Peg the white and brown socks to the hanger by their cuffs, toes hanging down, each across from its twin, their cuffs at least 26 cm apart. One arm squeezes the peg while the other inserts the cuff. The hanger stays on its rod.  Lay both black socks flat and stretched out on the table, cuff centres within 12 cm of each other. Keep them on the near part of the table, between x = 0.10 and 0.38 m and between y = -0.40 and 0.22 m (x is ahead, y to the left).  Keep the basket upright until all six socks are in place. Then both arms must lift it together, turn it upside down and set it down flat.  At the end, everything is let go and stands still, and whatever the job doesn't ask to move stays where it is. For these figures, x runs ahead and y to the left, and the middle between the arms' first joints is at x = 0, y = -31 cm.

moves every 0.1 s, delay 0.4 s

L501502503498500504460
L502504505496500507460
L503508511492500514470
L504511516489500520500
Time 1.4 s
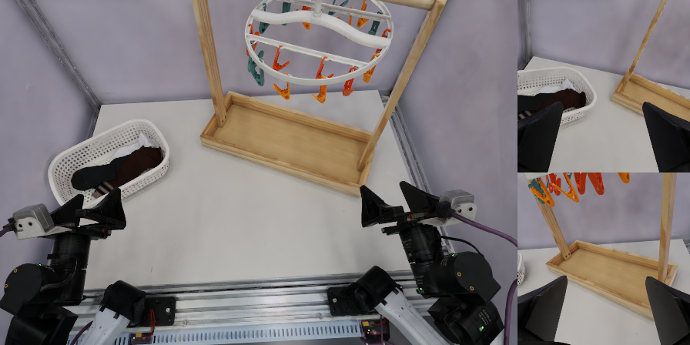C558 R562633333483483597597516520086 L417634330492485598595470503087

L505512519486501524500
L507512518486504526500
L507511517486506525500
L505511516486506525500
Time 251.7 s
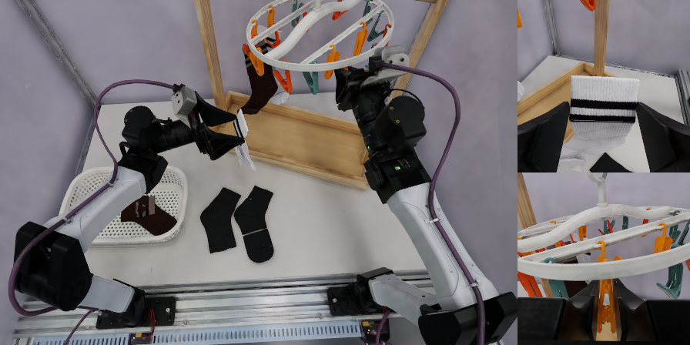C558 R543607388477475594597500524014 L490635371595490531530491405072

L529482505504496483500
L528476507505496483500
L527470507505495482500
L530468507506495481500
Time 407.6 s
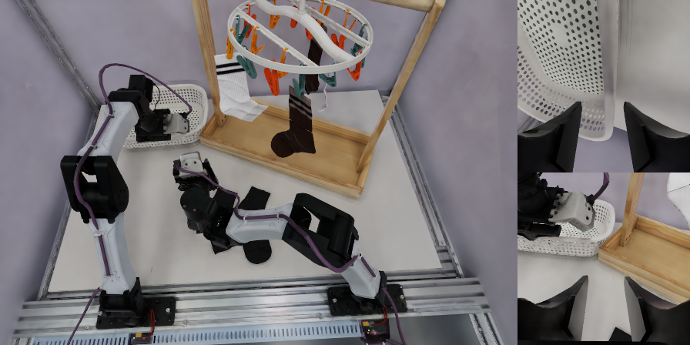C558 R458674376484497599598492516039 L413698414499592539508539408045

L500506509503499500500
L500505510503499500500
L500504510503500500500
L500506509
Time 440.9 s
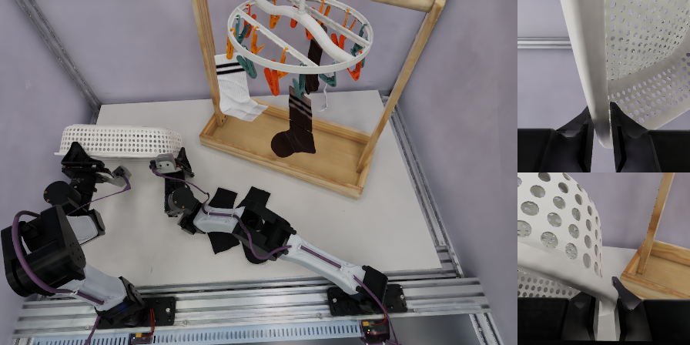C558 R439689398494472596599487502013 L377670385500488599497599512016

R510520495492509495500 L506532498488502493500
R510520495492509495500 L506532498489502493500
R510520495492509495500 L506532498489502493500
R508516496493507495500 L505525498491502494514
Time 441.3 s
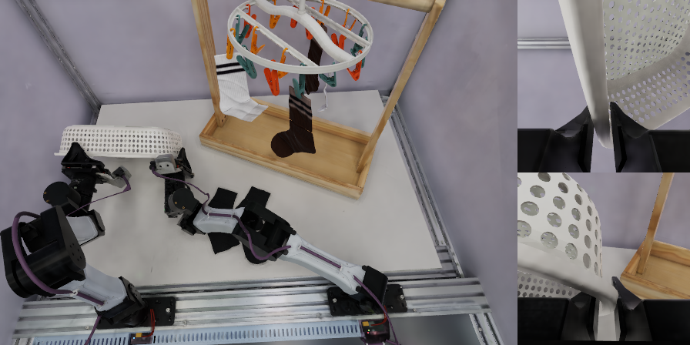C558 R439689398494471596599487502013 L377670385500488599496599512016

R507512497495506496500 L504519499492502496500
R504509498496504497500 L503511500495501497496
R502505499497502498500 L502498501499501499495
R500503499498501498500 L501494501500501499495
R499500500499500499500 L500494502500500499496
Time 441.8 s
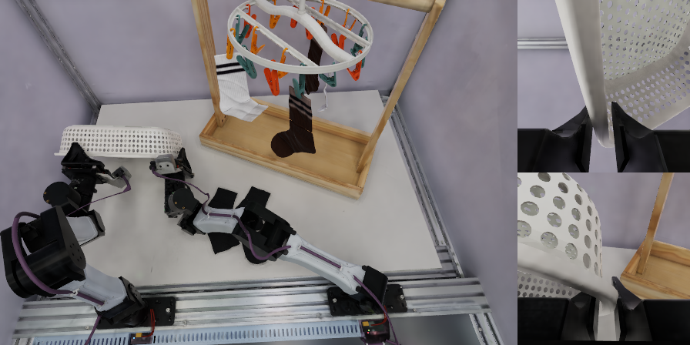C558 R439689398494471596599487502013 L377670385500489599496599511019

R501500506 L502492508501500500495
R502500512 L503492514501500499495
R503499520 L506493523
R504498525 L507492528
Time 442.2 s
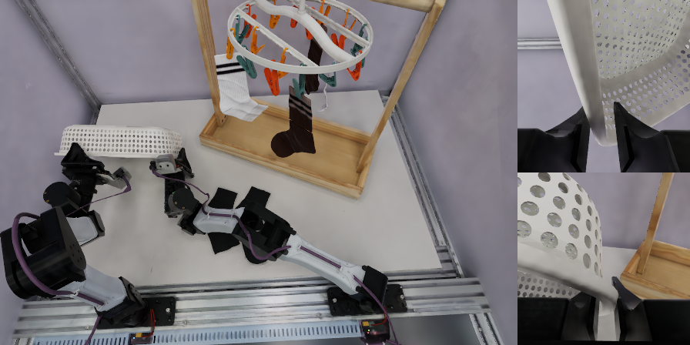C558 R439689398494471596599487502013 L377671385499490600496599510023

R505499523 L507493524
R505501522 L508495521
R504502520 L507497519
R504502520 L507497519
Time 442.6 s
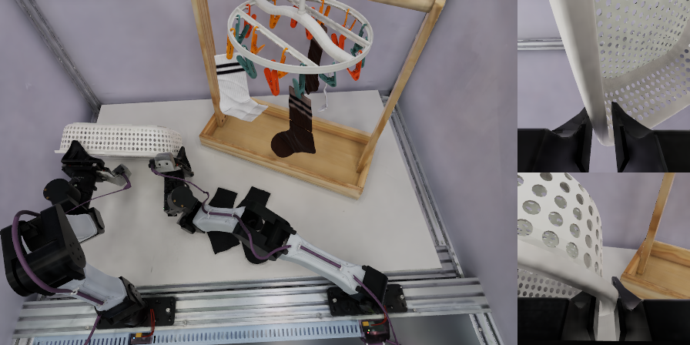C558 R439689400494472596599486502012 L376670388499490599495599510019

R504503519 L508498518
R503503514 L507498513
R503504513 L507498512
R503504513 L507498512
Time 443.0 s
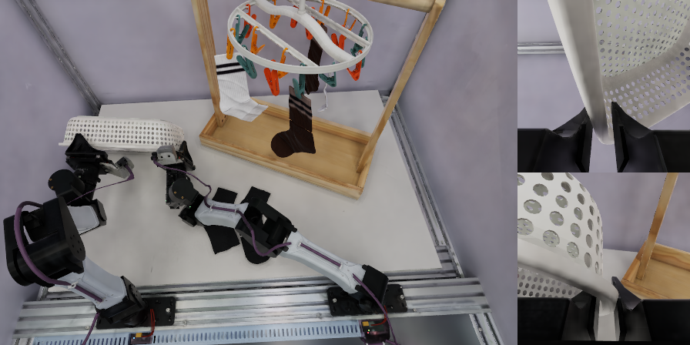C558 R439689405494473596599485501012 L377670393499490600495599510019

R504505514 L508498514
R504505515 L508499515
R504506513 L508499512
R503506510 L507499509
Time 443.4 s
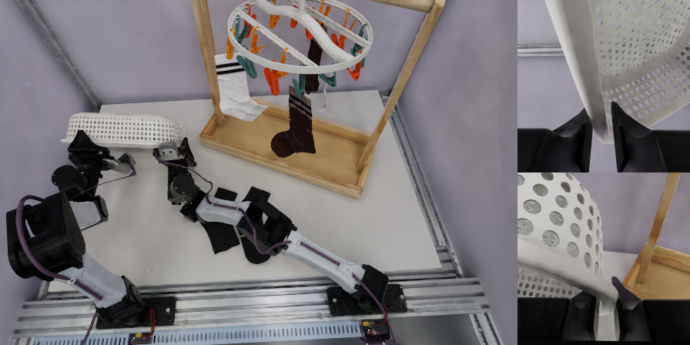C558 R440689408494472596599485501012 L377670396498490599495599510018

R502506508 L506499507
R502505507 L506499506
R502505506 L506499506
R502505506 L506499505
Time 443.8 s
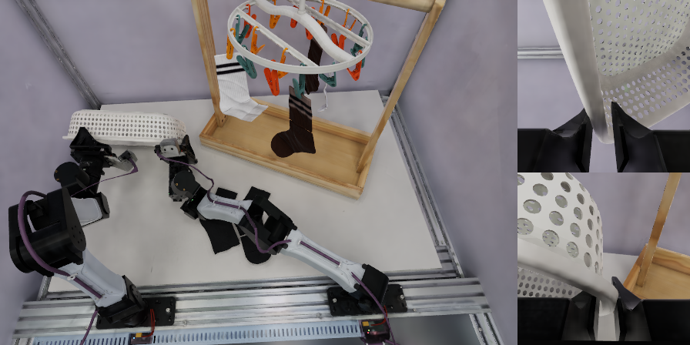C558 R440689411494472596599485501012 L378670399498489599494599511018

R501505505 L505499505
R501505505 L505499504
R501505505 L504500503
R500505504 L503501501
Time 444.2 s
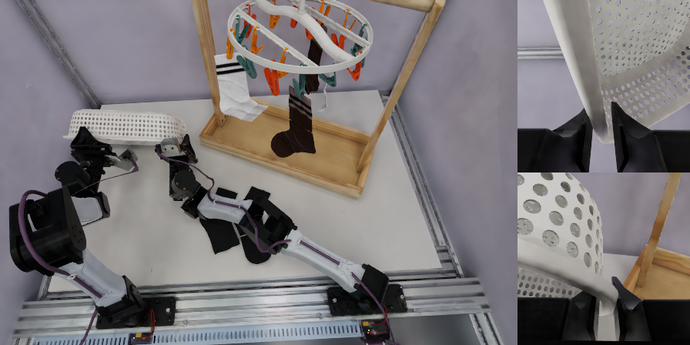C558 R441689411495472596599485501012 L378670399498489599494599511018

R500505504 L502501500
R500504504
R500504503
R500505502500499500507 L501500498499501499540
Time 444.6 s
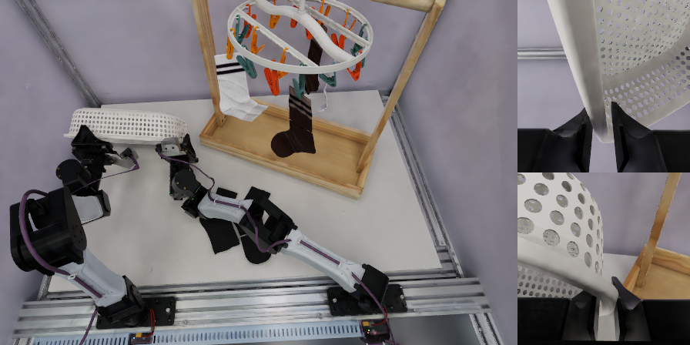C558 R441689411495472596599486501012 L379670400498489599495599511018

R499505500 L501499495499501499540
R499507495500500499500 L500495489498501497530
R498508490499501497500 L498482483502500497500
R497511486499501496500 L497481477501501498500
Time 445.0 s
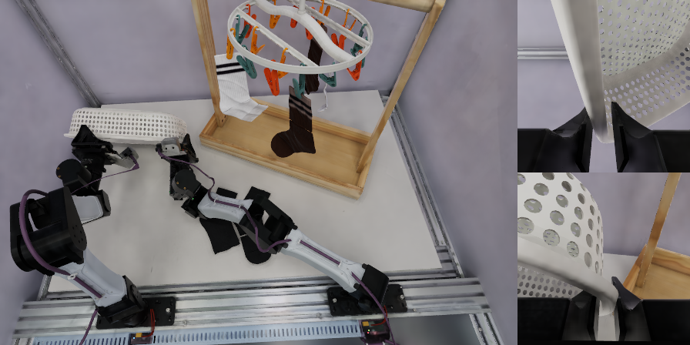C558 R441689412495472596599486501012 L379670400498490599497599510023

R498512485499502496500 L497481474501501499500
R497512483499503495500 L495485475
R496513482498503494500 L495488478503500503500
R496513483498503494500 L496487483504500504500
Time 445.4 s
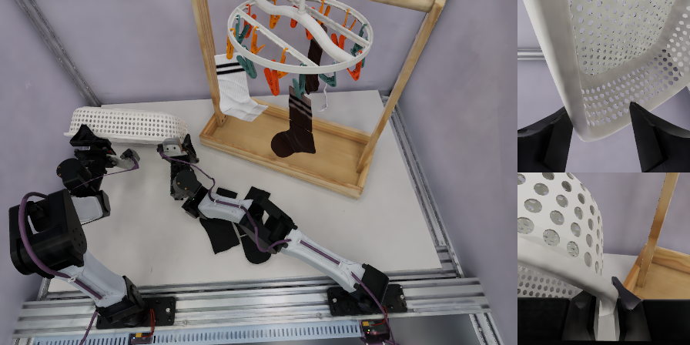C558 R442689412495471596599488501012 L380674399499497600503600503058

R497513484497503494500 L496487485505500505500
R497515485496503494500 L497488485505501505500
R497515485496504494500 L497489485505501505500
R497516485496504494500 L497491485504500505500
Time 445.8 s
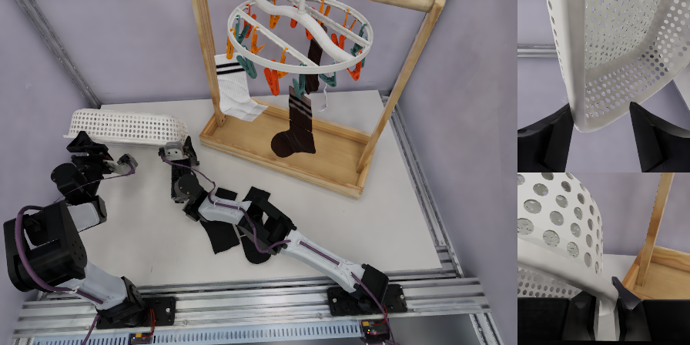C558 R442690410496469595599489501012 L380675394499501600507600499058

R497517485495504494500 L497491486504500506500
R497517485495504495500 L498491487504500506500
R497517486495504495500 L498490489504501506500
R498517487495504495500 L498489491505501506500
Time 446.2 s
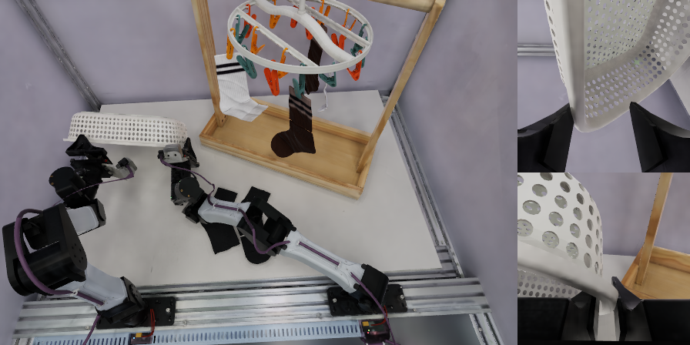C558 R442690408496468595599488500012 L379676392500503600508600497059

R498517488495504495500 L499488492505501506500
R498517488494504495500 L499487492505500506500
R498517488494504495500 L499487493505500506500
R498517489494504495500 L498488493505500506500
